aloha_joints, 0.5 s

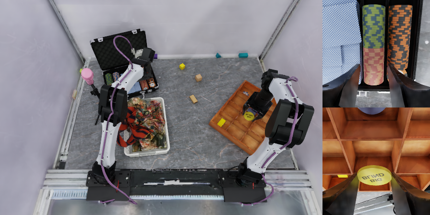R joints -17 105 78 -64 0 26, 291 -376 83, -1 0 -100, -67 -74 1, 48. L joints -19 135 117 -42 -23 -31, 537 169 78, 57 21 -80, 32 -95 -2, 41. Camera -155 38 960, 49 3 -87, 1 -100 -2
[-0.338, 2.350, 2.041, -0.730, -0.400, -0.547, 0.49, -0.298, 1.828, 1.369, -1.125, 0.002, 0.446, 0.57]

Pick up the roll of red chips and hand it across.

[-0.339, 2.361, 1.918, -0.589, -0.398, -0.548, 0.49, -0.296, 1.890, 1.240, -0.924, 0.002, 0.445, 0.44]
